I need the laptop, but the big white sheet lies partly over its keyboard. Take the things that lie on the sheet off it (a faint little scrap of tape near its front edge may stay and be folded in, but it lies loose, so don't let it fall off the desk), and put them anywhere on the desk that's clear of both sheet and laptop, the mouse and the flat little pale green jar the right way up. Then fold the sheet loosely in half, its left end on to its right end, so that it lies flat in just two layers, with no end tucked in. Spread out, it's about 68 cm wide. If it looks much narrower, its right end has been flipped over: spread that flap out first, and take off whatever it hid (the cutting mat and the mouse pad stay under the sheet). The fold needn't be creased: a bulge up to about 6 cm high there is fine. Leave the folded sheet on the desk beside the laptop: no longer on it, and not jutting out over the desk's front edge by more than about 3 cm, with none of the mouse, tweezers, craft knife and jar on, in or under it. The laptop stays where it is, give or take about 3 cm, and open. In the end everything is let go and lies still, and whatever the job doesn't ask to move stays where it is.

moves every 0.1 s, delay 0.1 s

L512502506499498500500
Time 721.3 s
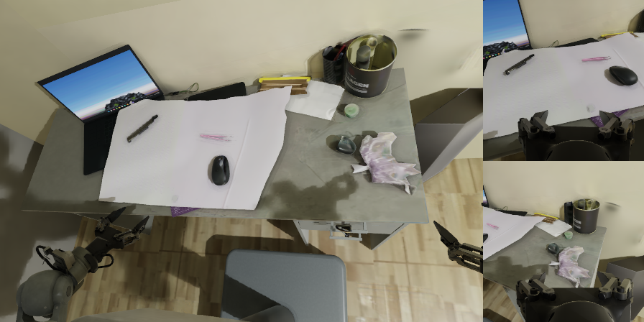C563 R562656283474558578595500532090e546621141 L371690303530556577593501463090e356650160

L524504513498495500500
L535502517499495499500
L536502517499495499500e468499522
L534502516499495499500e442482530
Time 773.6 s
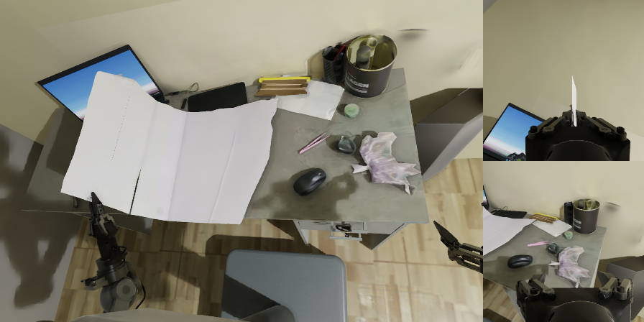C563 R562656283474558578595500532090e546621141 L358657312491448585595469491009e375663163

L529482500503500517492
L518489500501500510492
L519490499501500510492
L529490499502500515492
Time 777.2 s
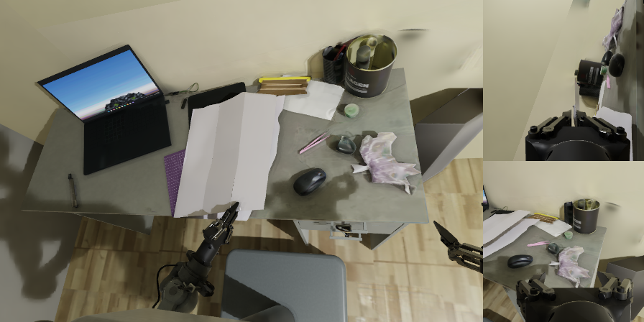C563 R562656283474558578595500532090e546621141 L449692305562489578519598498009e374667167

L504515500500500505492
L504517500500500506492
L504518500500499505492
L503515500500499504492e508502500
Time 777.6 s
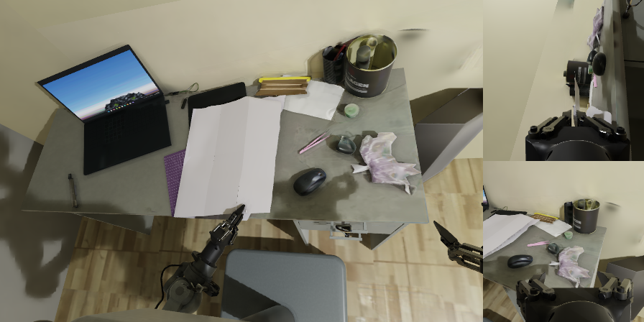C563 R562656283474558578595500532090e546621141 L451698305563494578511599499009e375668168

L502512500500500503492
L501509500500500503492
L501508500
L501507500500500502492
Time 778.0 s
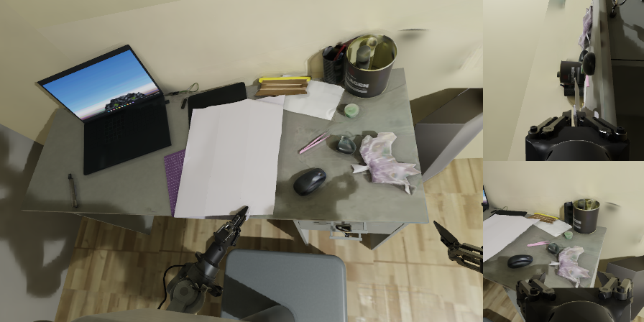C563 R562656283474558578595500532090e546621141 L452701305563496577507600499009e376669169

L501507500500500502492
L501507500500500502492e507500498
L501507500500500502492e508500498
L500504500
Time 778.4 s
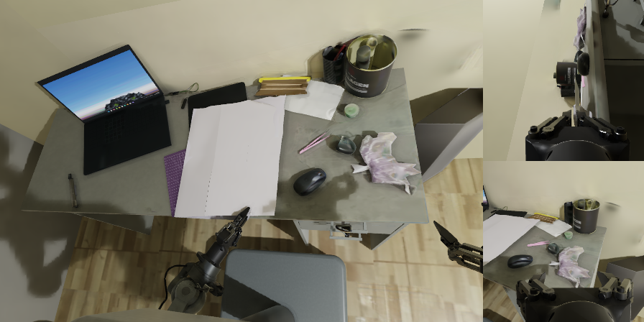C563 R562656283474558578595500532090e546621141 L452704305563498577504600500009e377669169

L500502500
hold
hold
hold
L500502500500499500514
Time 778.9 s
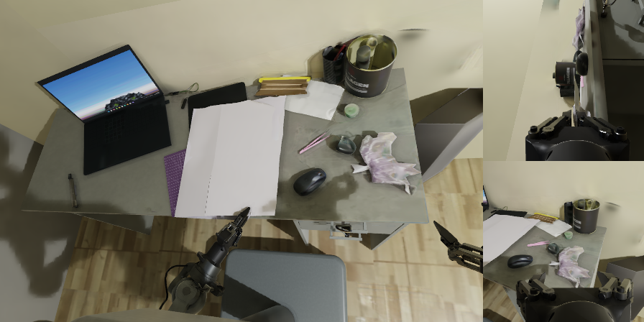C563 R562656283474558578595500532090e546621141 L452704305563498577504600500009e378669169

L500501500500499500513
L500501500499500500510
hold
hold
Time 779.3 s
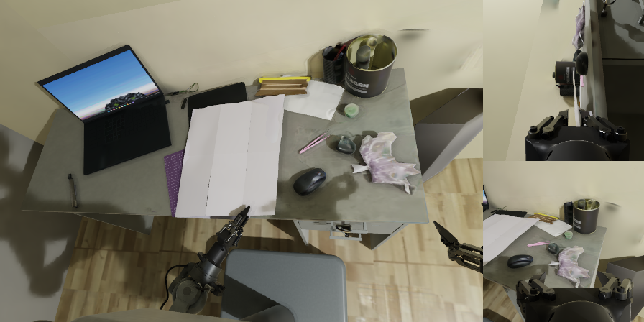C563 R562656283474558578595500532090e546621141 L452704305563498578504600500020e378669169

hold
hold
L490501488
L481501476
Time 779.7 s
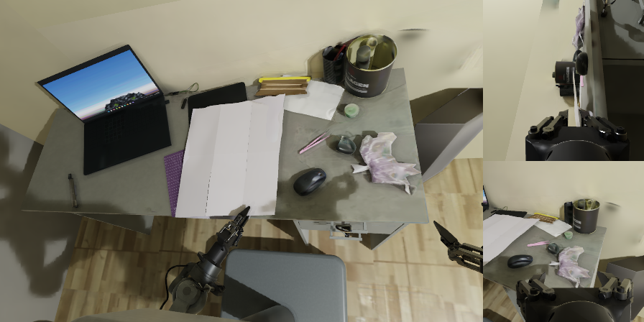C563 R562656283474558578595500532090e546621141 L451704303563498578504600500020e377667167

L484502481
L479488482
L468474477
L470472480
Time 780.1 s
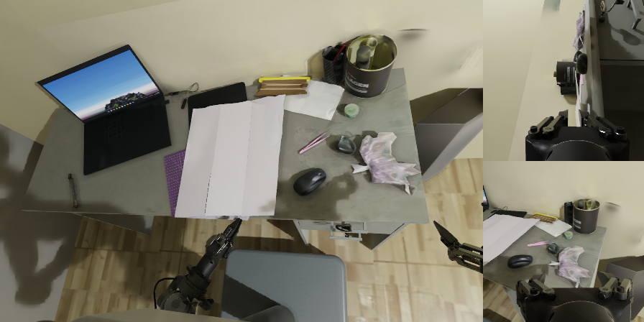C563 R562656283474558578595500532090e546621141 L441701294563499578504600499020e371659161

L478472489
L489481496
L497493499
hold
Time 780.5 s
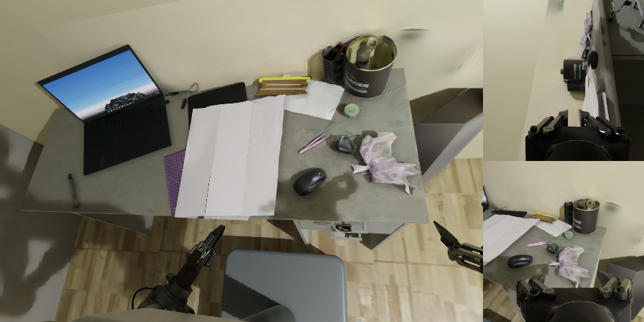C563 R562656283474558578595500532090e546621141 L435694291563498578503600499020e366651156

hold
hold
hold
hold
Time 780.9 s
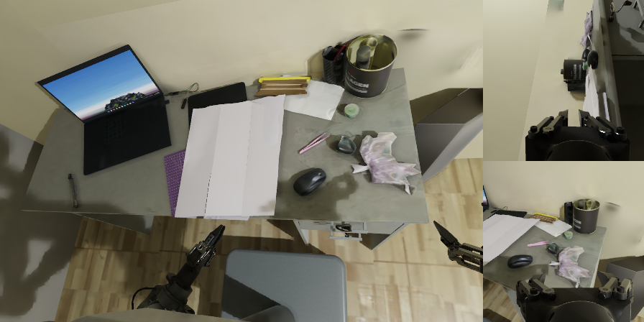C563 R562656283474558578595500532090e546621141 L435694291563498578503600499020e366651156

hold
hold
hold
hold
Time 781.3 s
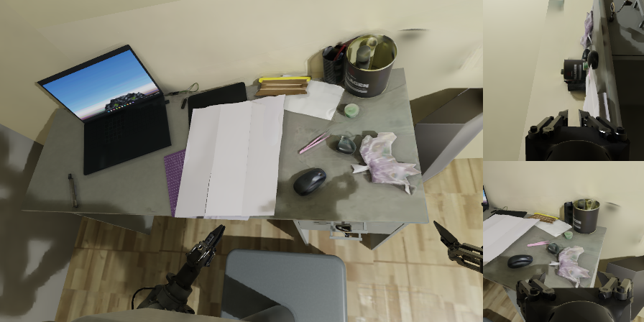C563 R562656283474558578595500532090e546621141 L436693291563498578504600499020e366651156

hold
hold
hold
hold
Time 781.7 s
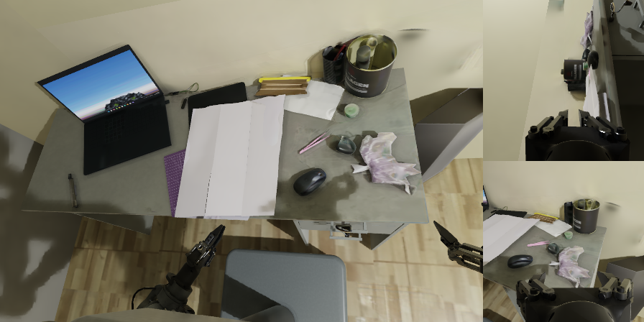C563 R562656283474558578595500532090e546621141 L436693291563498578504600499020e366651156

done
